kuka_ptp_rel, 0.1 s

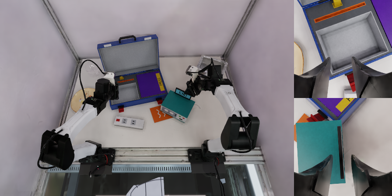R joints -1 82 63 -36 -43 -42, 334 -212 168, 43 67 -60, 83 -55 -3, 32. L joints -19 70 44 -10 -8 -6, 338 216 148, 81 -12 -57, -14 -99 1, 36. Camera -179 -3 962, 50 3 -86, 0 -100 -3

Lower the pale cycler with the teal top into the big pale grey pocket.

R: PTP_REL {A1 -0.02, A2 -0.01, A3 -0.02, A4 -0.16, A5 0.08, A6 -0.09}
R: GRIP(31.4)
L: PTP_REL {A1 -0.11, A2 0.43, A3 0.69, A4 -0.38, A5 3.48, A6 2.03}
L: GRIP(36.2)
